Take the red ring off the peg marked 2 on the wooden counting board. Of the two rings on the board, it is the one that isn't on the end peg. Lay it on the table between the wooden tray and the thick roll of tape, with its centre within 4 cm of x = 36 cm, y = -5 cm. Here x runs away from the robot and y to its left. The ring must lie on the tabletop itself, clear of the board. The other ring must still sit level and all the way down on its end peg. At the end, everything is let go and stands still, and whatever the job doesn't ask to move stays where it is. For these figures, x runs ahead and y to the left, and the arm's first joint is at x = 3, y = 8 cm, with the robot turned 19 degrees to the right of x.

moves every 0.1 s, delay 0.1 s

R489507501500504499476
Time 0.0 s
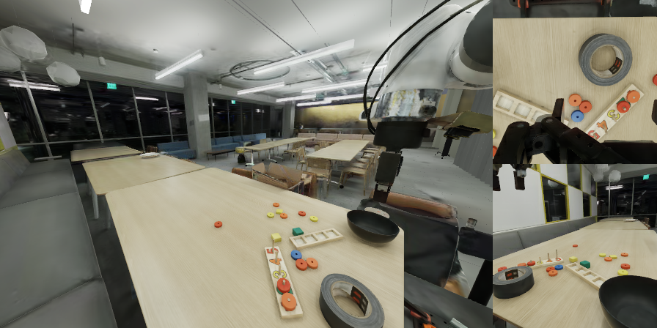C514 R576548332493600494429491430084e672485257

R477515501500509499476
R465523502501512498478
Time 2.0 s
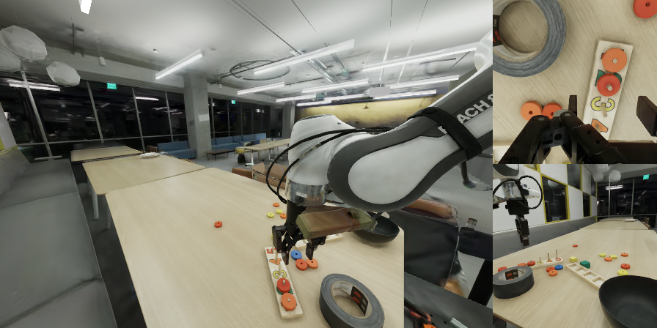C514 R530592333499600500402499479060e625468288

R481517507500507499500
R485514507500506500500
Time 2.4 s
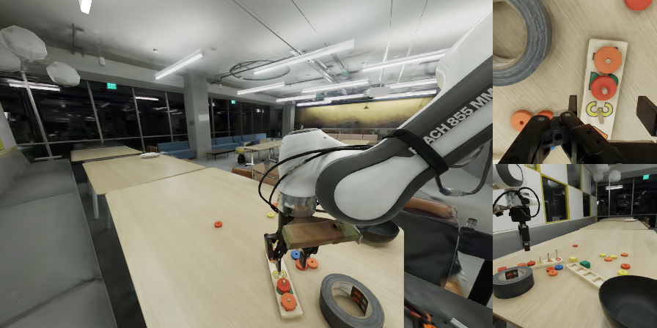C514 R527597333499600499401499485060e620469293

R490511506501505500500
R490510505501505500500
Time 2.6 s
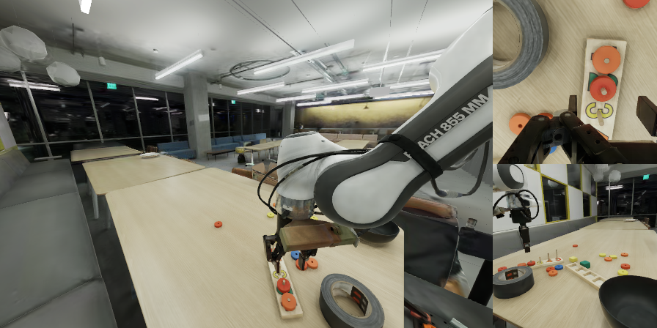C514 R526598334500600499401500487060e619469294

R490510505501505500500
R490510505501504500500
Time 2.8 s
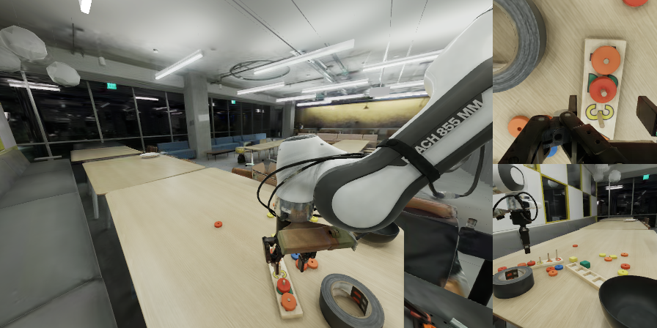C514 R526600334500600500401500489060e618469296

R491507505501503500500
R492505505
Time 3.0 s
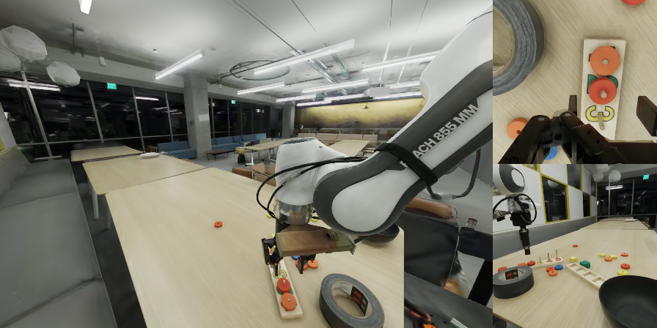C514 R526601333500600500400500490060e617469296

R493502506
R493501506
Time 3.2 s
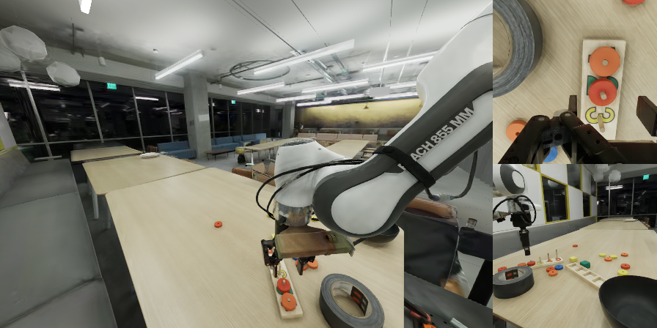C514 R526602333500600500400500491060e617469297

R493500505
R493501505
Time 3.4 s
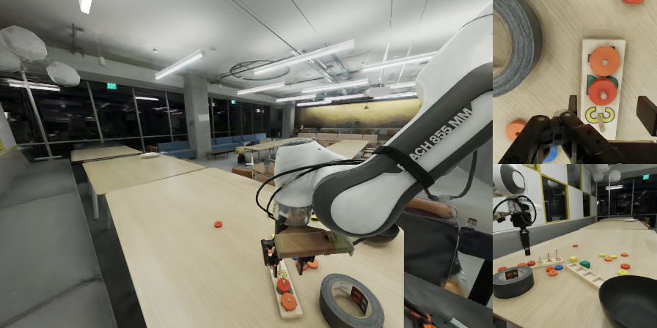C514 R525601334500600500400500491060e617469297

R494501504
R496501503
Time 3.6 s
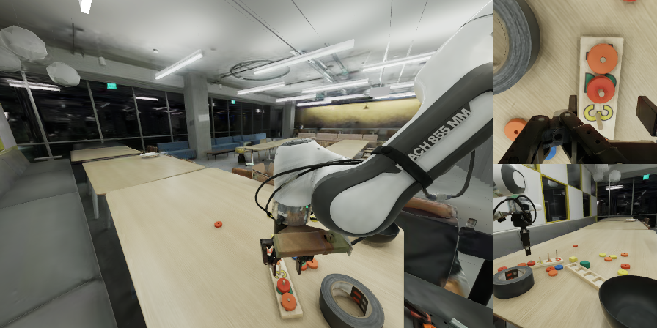C514 R524601334500600500400500492060e616470298

R498501502
hold
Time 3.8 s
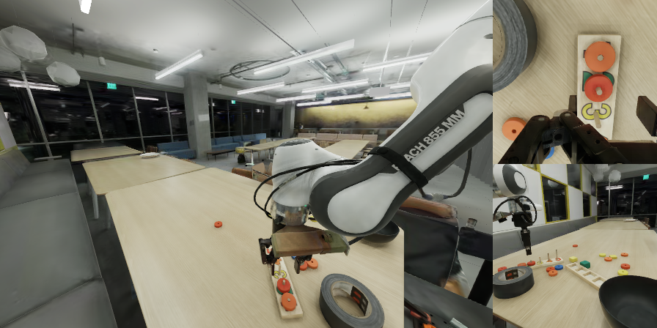C514 R524602335500600500400500492060e616470298

hold
hold
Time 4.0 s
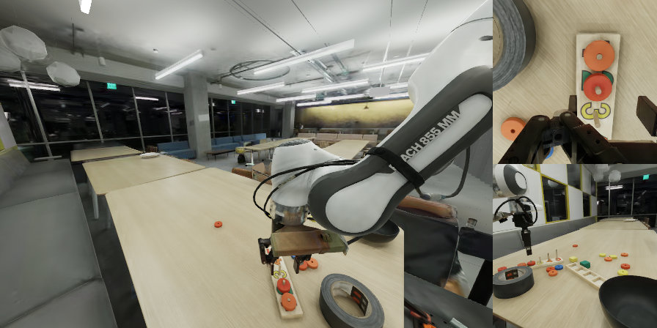C514 R524602335500600500400500492060e616470299

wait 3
R501509501
R502518502
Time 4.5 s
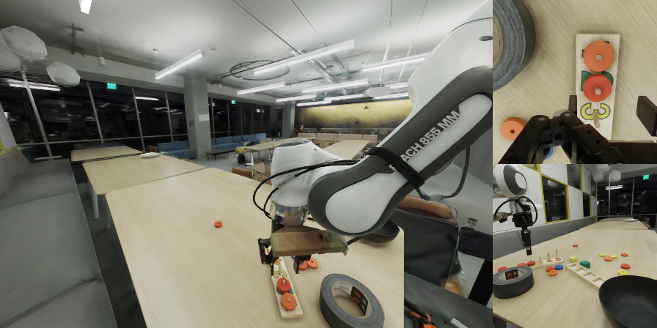C514 R524602335500600500400500492060e615470299

R502523502
R503526501
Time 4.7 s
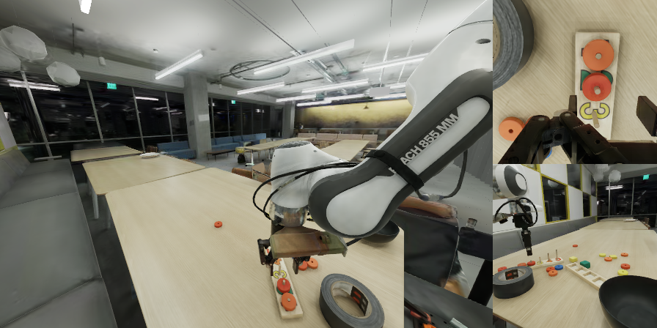C514 R523604335500600501400500492060e614470300

R504525500
R504521500
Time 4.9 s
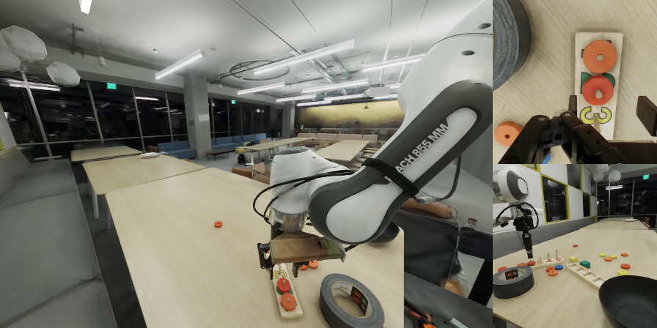C514 R523608335500600501400500492060e612471302

R504517500
R504512501
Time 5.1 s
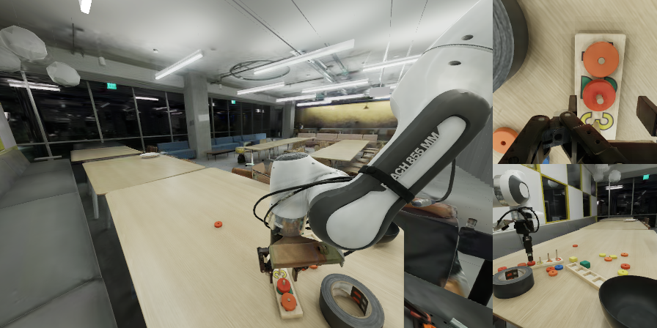C514 R523610335500600500400500492060e611472304

R505511501
R505511502
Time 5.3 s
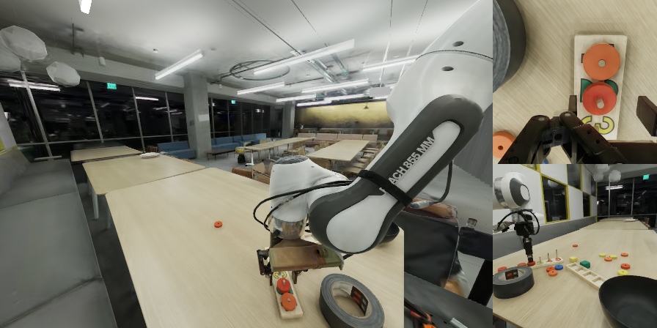C514 R523611335500600500400500492060e610472305

R505512502
R505511502
